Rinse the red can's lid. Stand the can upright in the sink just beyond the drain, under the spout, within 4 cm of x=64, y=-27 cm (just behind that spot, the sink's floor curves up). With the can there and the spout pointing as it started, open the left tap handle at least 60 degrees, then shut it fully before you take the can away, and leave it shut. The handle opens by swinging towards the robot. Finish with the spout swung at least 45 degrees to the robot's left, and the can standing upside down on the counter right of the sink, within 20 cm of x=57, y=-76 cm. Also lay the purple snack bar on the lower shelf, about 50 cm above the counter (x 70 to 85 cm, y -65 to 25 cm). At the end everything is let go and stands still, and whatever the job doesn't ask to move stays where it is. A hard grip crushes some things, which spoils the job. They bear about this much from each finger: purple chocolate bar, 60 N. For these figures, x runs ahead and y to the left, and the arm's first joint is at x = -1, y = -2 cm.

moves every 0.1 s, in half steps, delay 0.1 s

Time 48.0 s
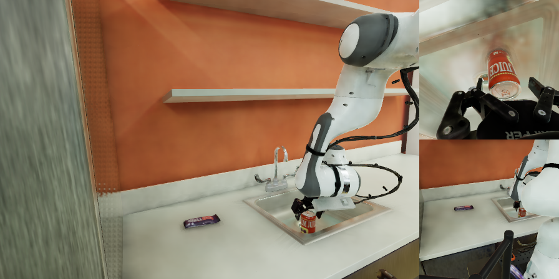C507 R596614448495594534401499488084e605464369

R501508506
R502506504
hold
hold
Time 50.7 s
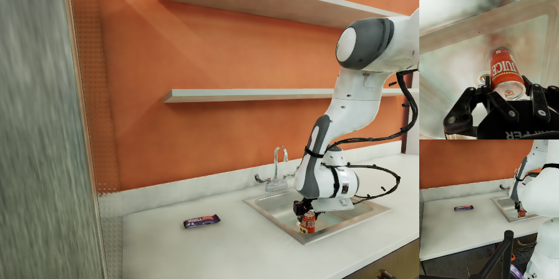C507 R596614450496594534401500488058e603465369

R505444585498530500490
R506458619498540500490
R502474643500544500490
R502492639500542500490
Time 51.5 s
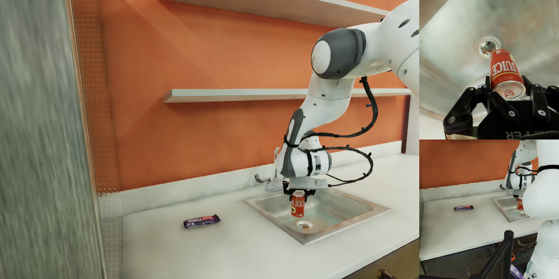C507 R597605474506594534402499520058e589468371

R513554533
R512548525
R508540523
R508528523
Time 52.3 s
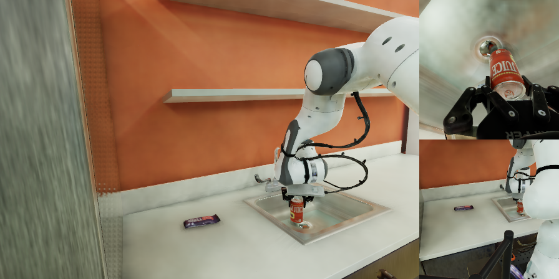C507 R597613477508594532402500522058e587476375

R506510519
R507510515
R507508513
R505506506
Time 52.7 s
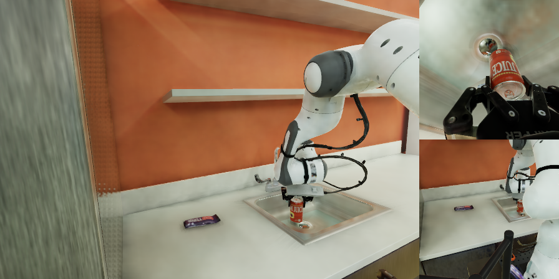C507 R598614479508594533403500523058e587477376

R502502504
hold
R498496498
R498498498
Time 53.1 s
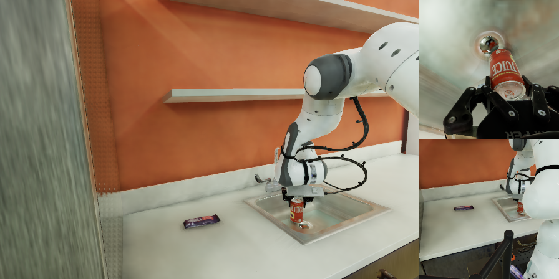C507 R599615480508594534403500523058e587478377

R498498496
R498498496
R498498496
R498498496
R498498496
R498498496
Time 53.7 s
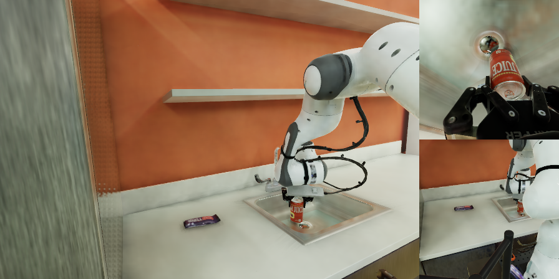C507 R599615480508594534403500522058e587478377

R498498496
R500498496498500500526
R500498496498500500526
R500498496498500500526
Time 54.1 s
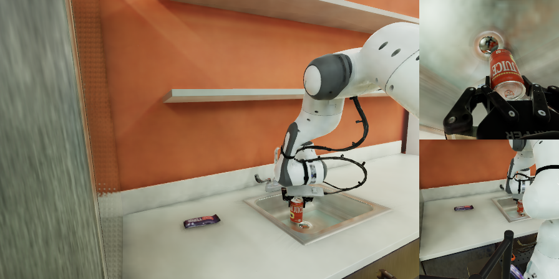C507 R598615480508594534403500522061e587478377

R500498496498500500520
R501500494498502500512
R501502494
R501504492
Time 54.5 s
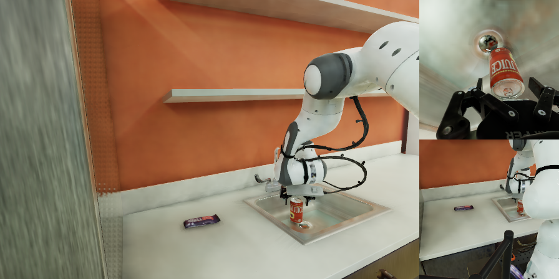C507 R598614480508594534403500522084e587478377

R501504494
R501502494
hold
hold
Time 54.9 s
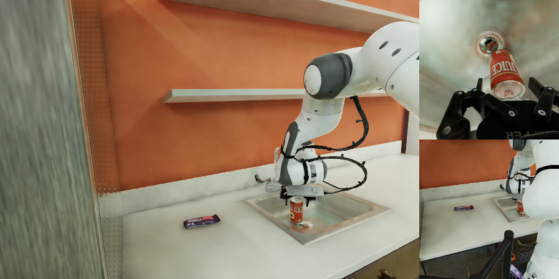C507 R598615479508594533403500522084e587478376

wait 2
R499476494
R497456488
R488414477
R481382468
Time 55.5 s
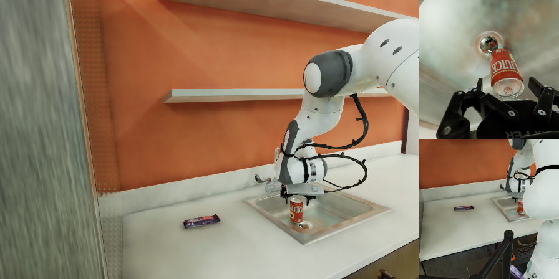C507 R598612479508594533403501523084e586475375

R457366464504506498472
R433364464510510497472
R409378466514516495475
R392396469517518493484
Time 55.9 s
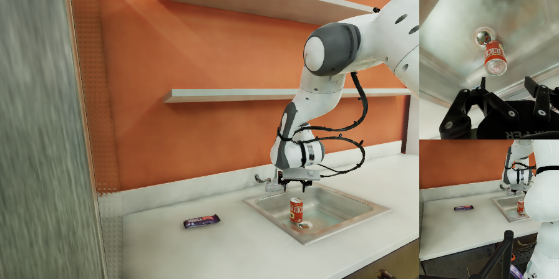C507 R592593477510593536404500527068e581464365

R388408476517520491493
R389412482519520490500
R391422507521520488500
R391428527523522486500
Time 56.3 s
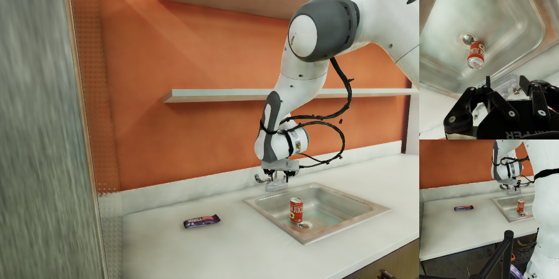C507 R574578472517589542407500538057e565458351

R406460564523520484500
R417486599526520482500
R440514617524516482500
R455530621522512480500
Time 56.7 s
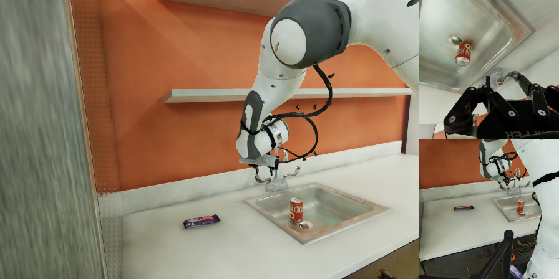C507 R559570475524585546413497549057e553461344

R473542606515506483500
R482548595511502487500
R493552582509500491500
R496556570505498494500
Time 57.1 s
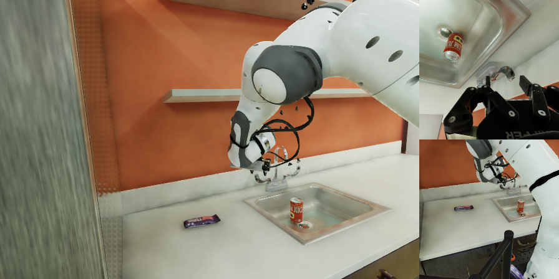C507 R557574486532580550416500554057e546473349

R497560562502496496500
R495562558502494498500
R492558551502494500500
R490554547502494500500
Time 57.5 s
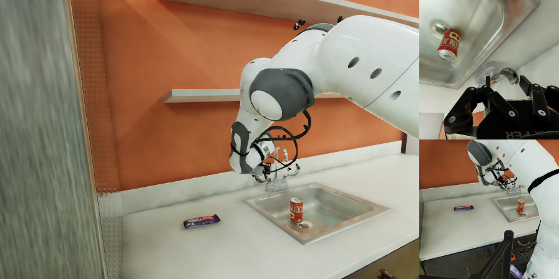C507 R559580491534580550417501555057e545480354

R484540541504494500500
R481530534504492500500
R477524530504492500500
R476522526504492500500
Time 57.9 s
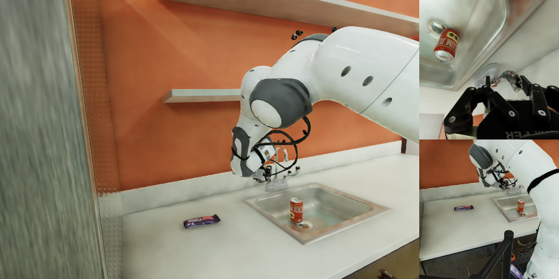C507 R561584493535579550417501556057e546484357

R478520524504492502500
R480520524504492502500
R484520521502494500500
R492514517
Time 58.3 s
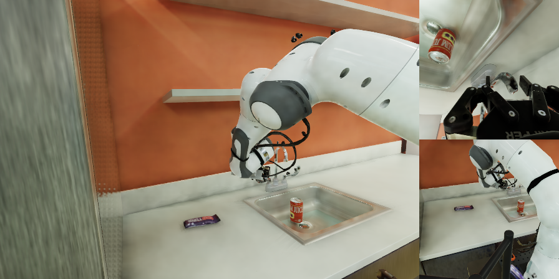C507 R559585495533579551416500554057e546485357

R495506512
R497500506
hold
R500496496
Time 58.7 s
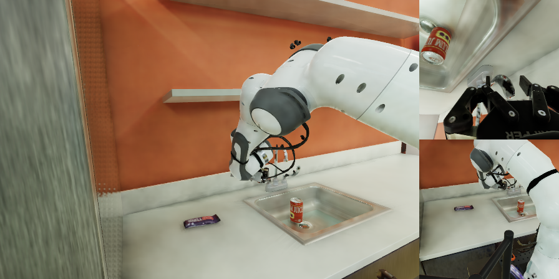C507 R558587497533579552415500553057e546487359

R501496494
R503498494
R503498494
R503498494
R503498494
R503498494
R503498494
R518496479500494500484
R533496463500486500484
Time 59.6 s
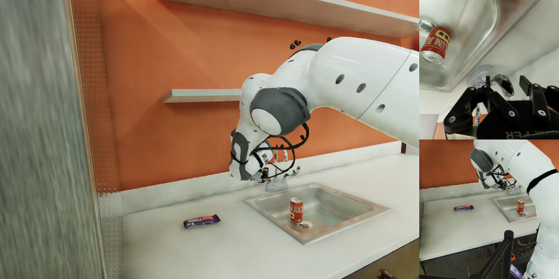C507 R558587497533579552415500553055e546487359

R553494448500480500487
R564494437500476500495
R575494442498474502500
R587494449498472502500
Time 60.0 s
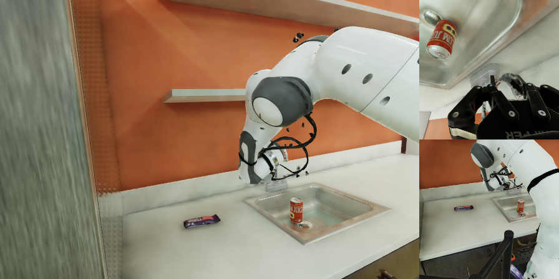C507 R564587493528577557410501544041e549482359

R587492469496474504500
R582490483498476504500
R565488494498480504500
R550488500500484502500
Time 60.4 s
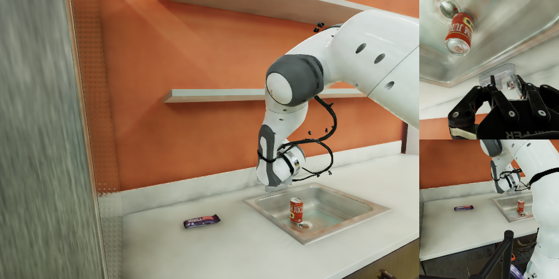C507 R577587490520577560405501532040e559475362

R532490499500490502500
R516492495
R509496493
R507496493
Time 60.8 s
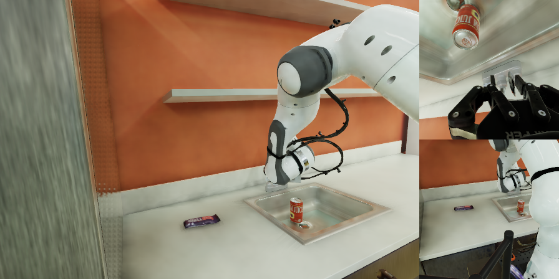C507 R581586490517577561403500526040e566472365

R507498493
R507500493
R506500495
R506500497
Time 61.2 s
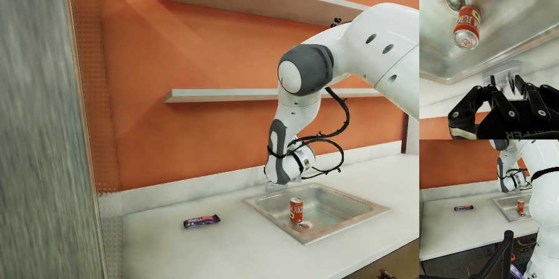C507 R581586490516577561403500526040e566471365

R506500499
R506500499
R506500499
R504502498
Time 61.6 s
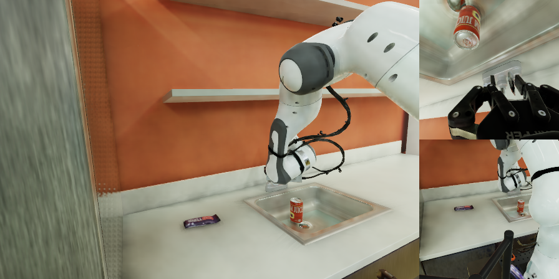C507 R581586490516578561403499526040e566471364

R504502498
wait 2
R482502494498508500500
R461502489498514500500
R433502488498524500500
R410500494500530500500
R396500515502532500500
R396502537504534498500
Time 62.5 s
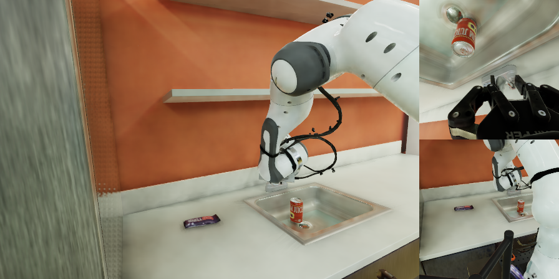C507 R575586486521580556406500535040e559471360

R410502561504532498500
R421502576506530499500
R435500579508522499500
R445500576510516497500
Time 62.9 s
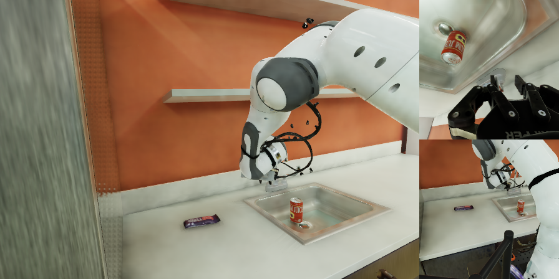C507 R564586488529581550412501548040e550477356

R452502568510510499500
R452504562508506499500
R453506558508502501500
R455504554506502501500
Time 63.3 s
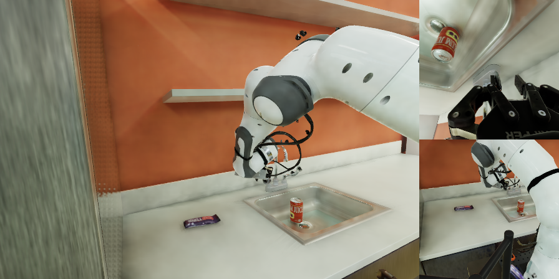C507 R562585494533580550415502552040e548483358

R458506545506502503500
R459506537506502503500
R459508529506500503500
R458508524506500503500
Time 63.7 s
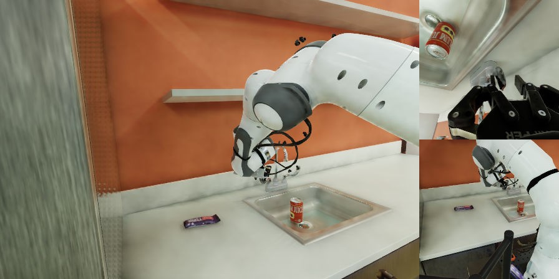C507 R561585498534580550415502553040e548486360

R460508521506500503500
R460508521506502503500
R464508517
R469506513
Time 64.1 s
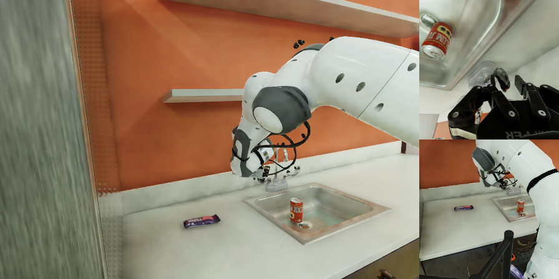C507 R559586499533579551415501553040e548487361

R477502508
R481500506
R481500506
R481500506
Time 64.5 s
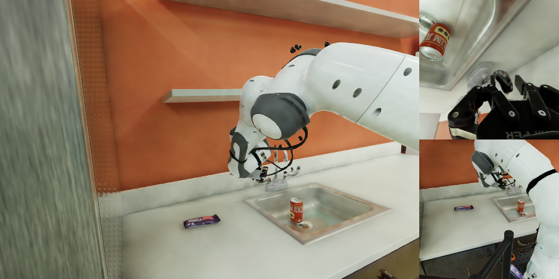C507 R559586500535579551416502555041e547489361

R481500506
R481500506
R481500506
R481500506
R481500506
R481500506
R481500506
R481484488
R480470470
R470430453504484502500
R461390436506474503500
R491364417506458505540
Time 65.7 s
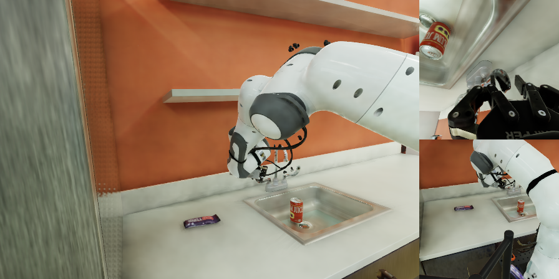C507 R557585499535578552416502554040e546489359

R500500500500500500540
R500500500500500500540
R504510496498504500533
R506506497498502500525
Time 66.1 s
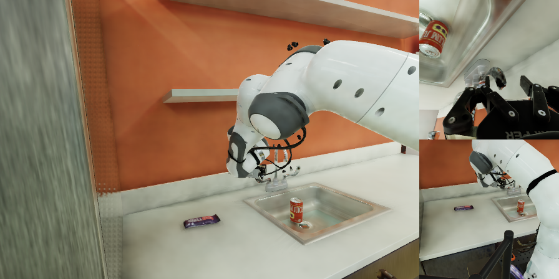C507 R556584500534577554415501553063e545489358

R508500495498500500517
R510494495498500500509
R510490495
R510490495
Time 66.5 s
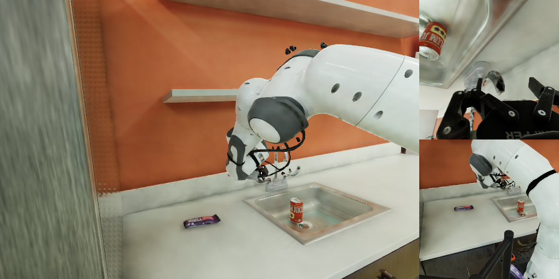C507 R555585500535577554415502553084e544490359

R508490495
R507490493
R503492492
R503496490
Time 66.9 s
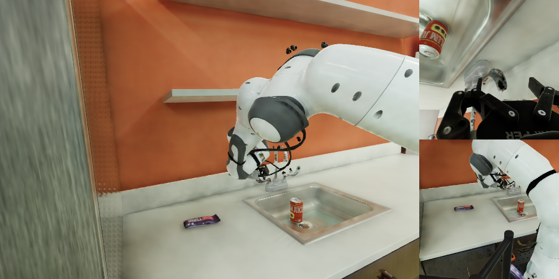C507 R556584500535577554415501553084e545490359

R501498490
R501502492
R499502492
R497504494
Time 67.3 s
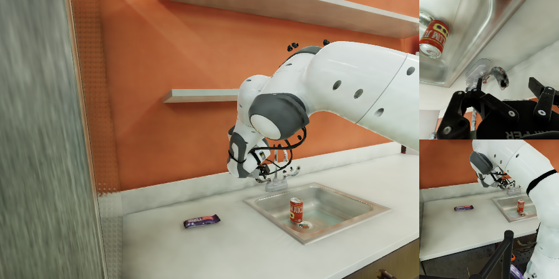C507 R557584500535577553415501553084e545489359

R496502496
hold
hold
hold
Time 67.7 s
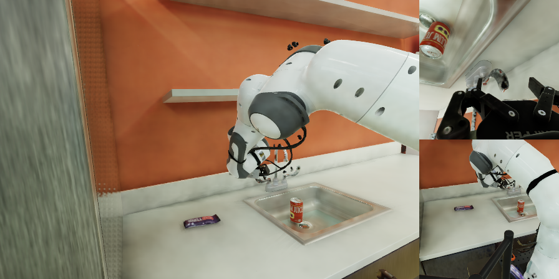C507 R557584499535577553415502553084e545488358

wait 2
R497484488500500504500
R492468471499498508500
R482426454501484506500
R473386443504470504500
R518380427504458502500
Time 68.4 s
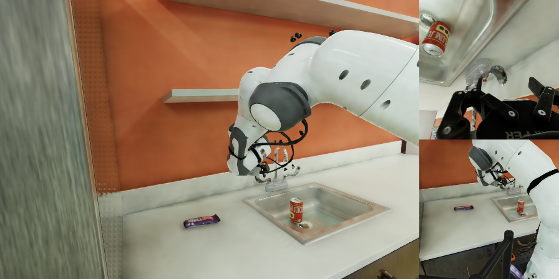C507 R555579497531578555413500549084e546482356

R569388416504452500500
R624416408504452500500
R655438407504452500500
R651456425504454502500
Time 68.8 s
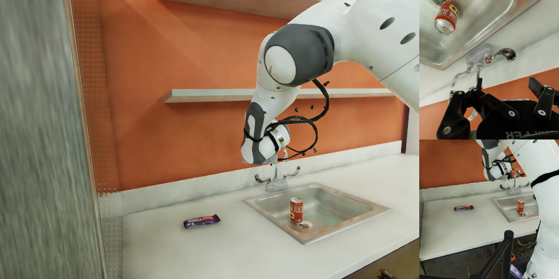C507 R563564488519575563404501528084e556464349

R639460448506454505500
R607468493506462505500
R583474533508470503500
R557488563506482501500
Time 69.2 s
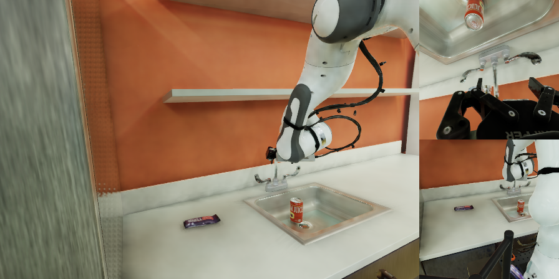C507 R582560481504575566400500506084e581451351

R537508579504494498500
R511526587
R494540590
R472544572498508500500
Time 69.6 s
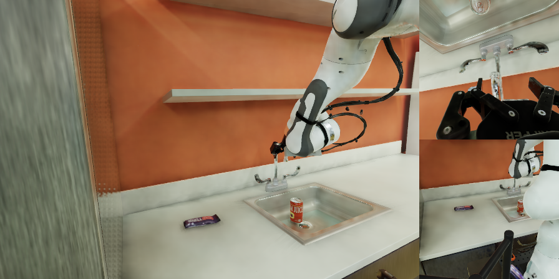C507 R585557488498573568400499498084e591451355

R459542553498512500500
R448536540500518500500
R435530533500520500500
R428526540500520500500
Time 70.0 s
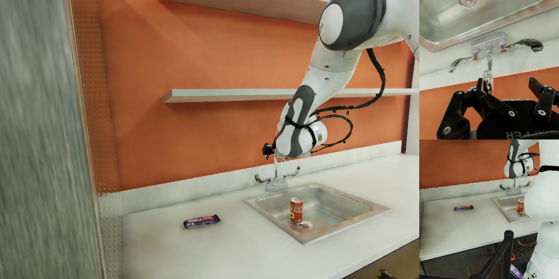C507 R577559492500573568400500499084e585455358

R429524550500518500500
R445524561500518500500
R454524568502518500500
R468522566502516500500
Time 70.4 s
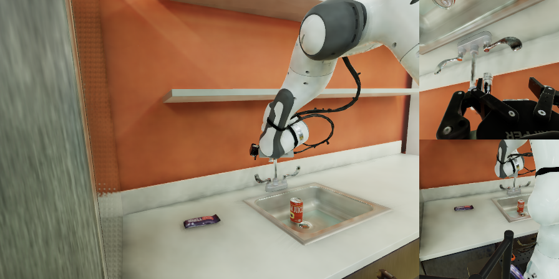C507 R563559495502574567400499504084e575458357

R479522562502516498500
R492522551502514498500
R503522540502512498500
R507520533504510500500
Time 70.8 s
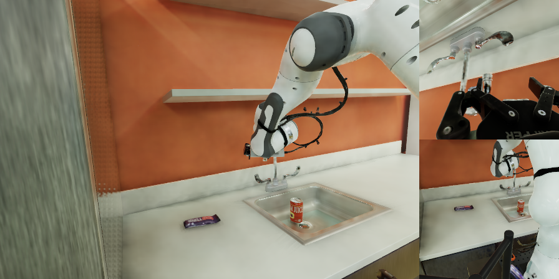C507 R558559500504574567400500507084e570462359

R512520529502510500500
R512520527502510500500
R512518525502508500500
R512520521502508498500
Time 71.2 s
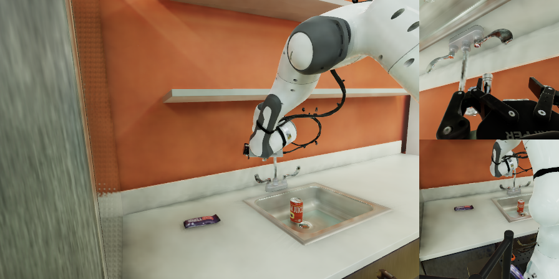C507 R558560501505574567400499508084e569463360

R511518515
R507514509
R504508502
hold
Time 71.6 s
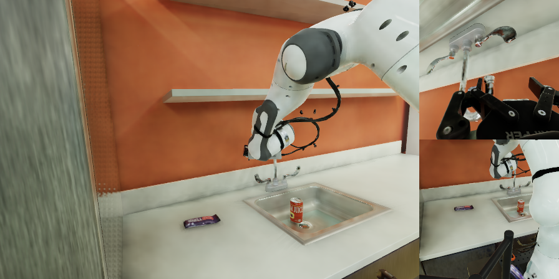C507 R559562504507573568401500511084e567467361

R504496496
R503494494
R501496494
R499498494
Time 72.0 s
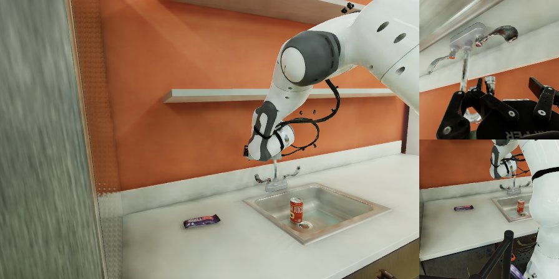C507 R560562504508573568401500512084e567467362

R499498494
R499498494
R501496494
R501496494
R501498494
R501500494
R501502494
